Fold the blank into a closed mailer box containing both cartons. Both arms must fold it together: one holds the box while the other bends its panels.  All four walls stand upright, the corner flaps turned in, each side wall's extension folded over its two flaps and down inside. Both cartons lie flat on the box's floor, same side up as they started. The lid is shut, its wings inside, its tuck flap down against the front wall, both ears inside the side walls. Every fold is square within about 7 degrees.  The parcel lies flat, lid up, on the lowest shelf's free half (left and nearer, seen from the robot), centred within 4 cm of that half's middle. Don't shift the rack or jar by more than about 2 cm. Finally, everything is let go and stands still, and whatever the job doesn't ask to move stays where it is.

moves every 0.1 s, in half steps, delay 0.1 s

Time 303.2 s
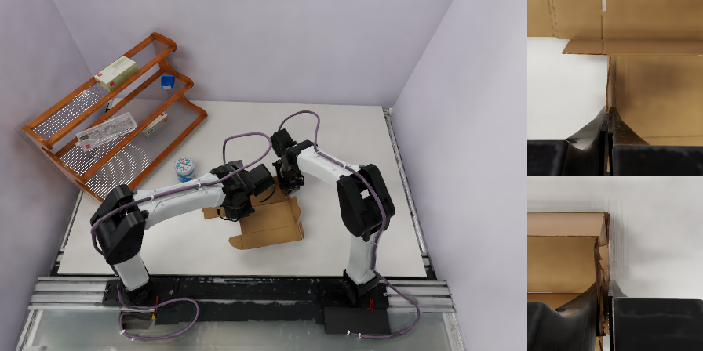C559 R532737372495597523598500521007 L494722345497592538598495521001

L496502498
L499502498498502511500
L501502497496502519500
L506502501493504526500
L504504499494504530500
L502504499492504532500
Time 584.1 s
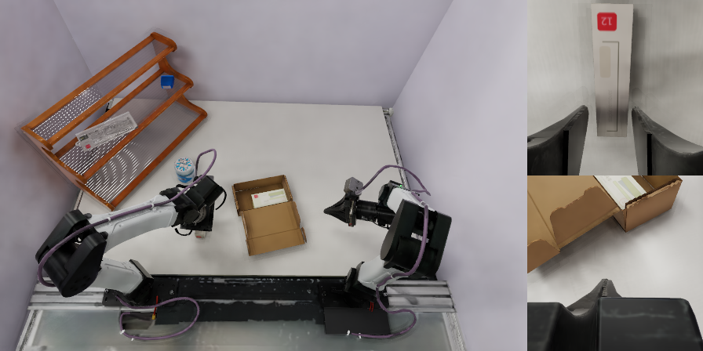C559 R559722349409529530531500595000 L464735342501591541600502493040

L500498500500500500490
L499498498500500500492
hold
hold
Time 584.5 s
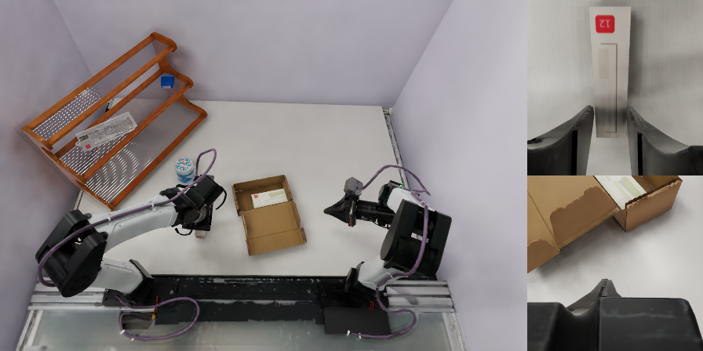C559 R559722349409529530531500595000 L464735342501591541600502493031

hold
L499498498500500500490
L499498498500500500490
L500498500500500500493
L499498498500500500494
L499498498500500500494
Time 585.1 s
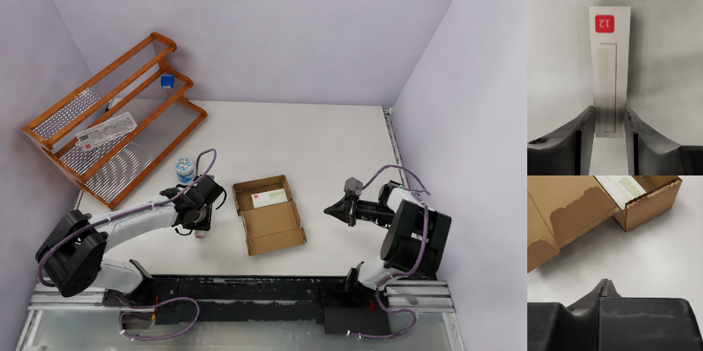C559 R559722349409529530531500595000 L464735342501591541600502493027

L499498498500500500494
L499500498498500501504
hold
hold
hold
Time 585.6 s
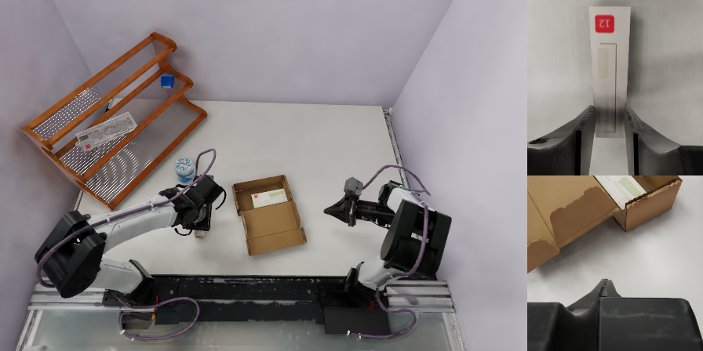C559 R559722349409529530531500595000 L464735342501591541600502493027

L503470501
L504442502
L512422514502508499500
L519414526502516496500
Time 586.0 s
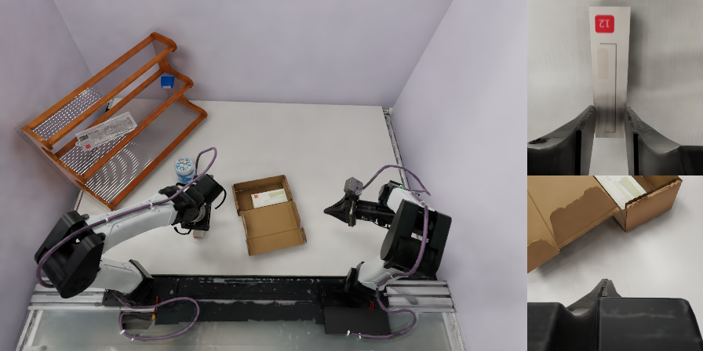C559 R559722349409529530531500595000 L463732342500592540600503493027

L527432537501532497500
L533452543497544499500
L540466550496556501500
L547472553496562501500
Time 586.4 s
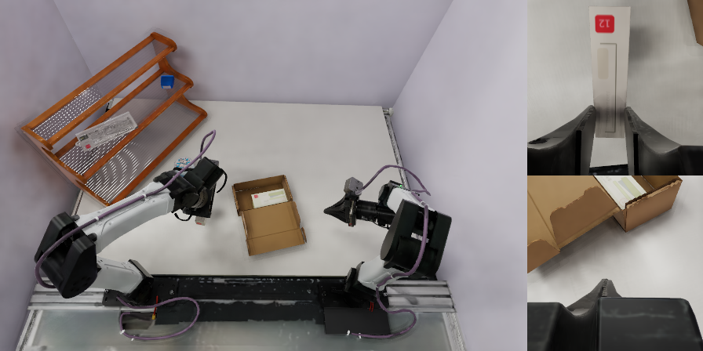C559 R559722349409529530531500595000 L467721348506591542598502481027

L551470555497564499500
L555466557498566497500
L558470555498566497500
L558474551498566497500
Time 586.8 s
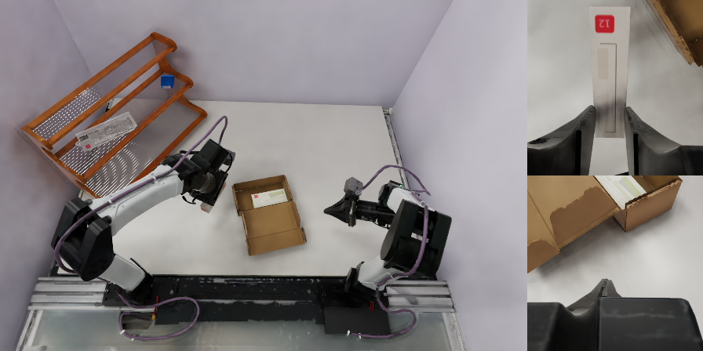C559 R559722349409529530531500595000 L473717357515591538590504456027

L559482542498564497500
L561486538497564495500
L564492535497562495500
L566496531497560495500
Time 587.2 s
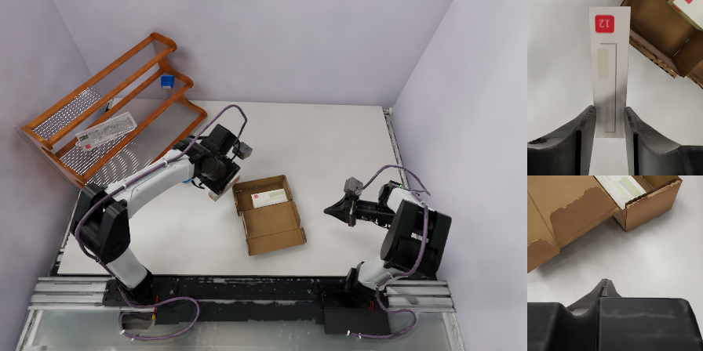C559 R559722349409529530531500595000 L480715365523592532574505433027

L567500525497556495500
L571504520497556495500
L572506515498554494500
L567506511498550494500
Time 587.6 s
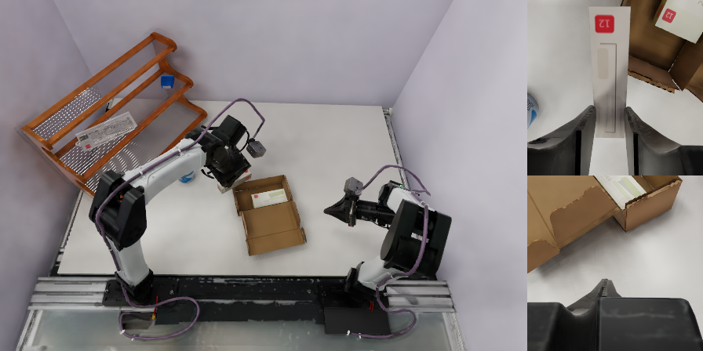C559 R559722349409529530531500595000 L486715370529592525556505417027

L563506504497544492500
L549500498497532492500
L545500499497528492500
L541500497496524493500
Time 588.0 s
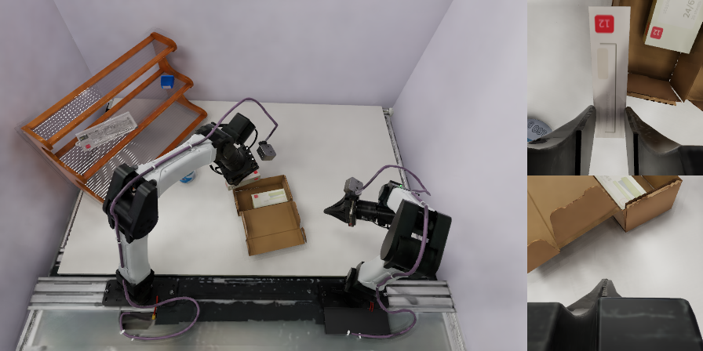C559 R559722349409529530531500595000 L492717373532593520542505409027

L545500499497524492500
L545502499494524492500
L543502496494524492500
L544502497494524492500
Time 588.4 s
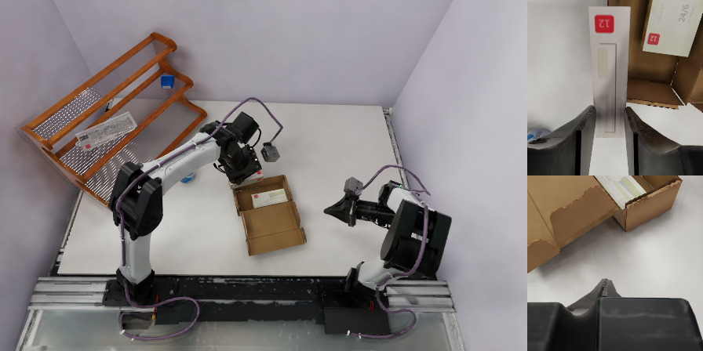C559 R559722349409529530531500595000 L494717374533593517534506406027

L540500495496520491500
L535500491494516492500
L529498490494512492500
L528496491496510491500
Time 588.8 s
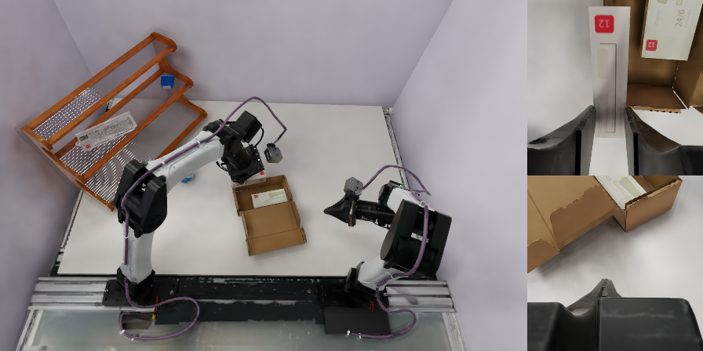C559 R559722349409529530531500595000 L496718374534593515529505404027

L528496491496508491500
L528498491496508491500
L526498492497506492500
L518498495498504494500
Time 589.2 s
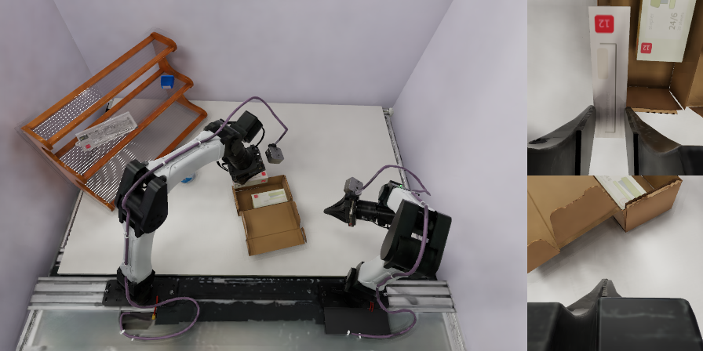C559 R559722349409529530531500595000 L498718374535593513526504404027

L511500498
L504498502
L502498506
L502498506
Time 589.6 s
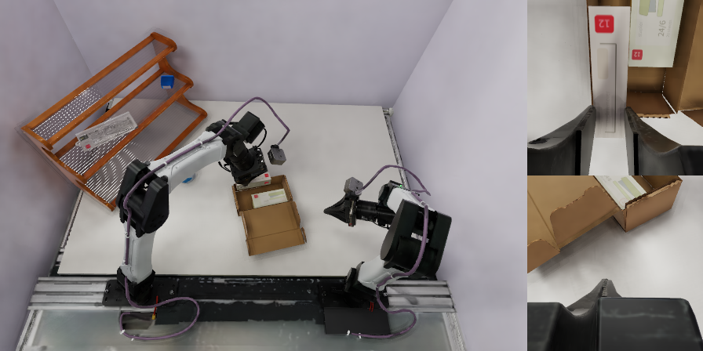C559 R559722349409529530531500595000 L499718373537592511525502403027

L501500504
L501500504
hold
hold
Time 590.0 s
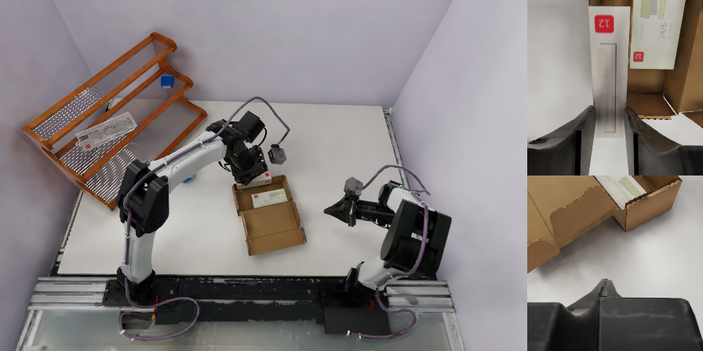C559 R559722349409529530531500595000 L500717373538592512525502403027

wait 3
L500512500
L502522499
L504532499
L502542496
L500548493
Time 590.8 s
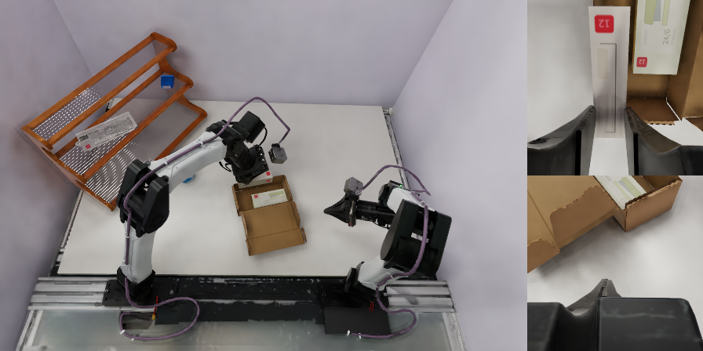C559 R559722349409529530531500595000 L501718374539591514525504403027

L499548491
L500544493
L498542494
L498542494
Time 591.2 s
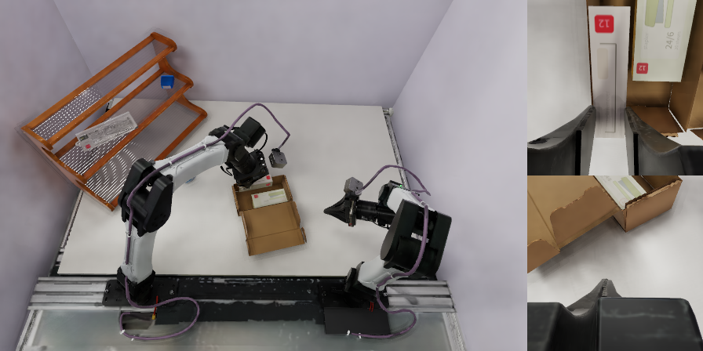C559 R559722349409529530531500595000 L501724374539591513525503403027

L496542493
L497534492
L497532492
L497530492
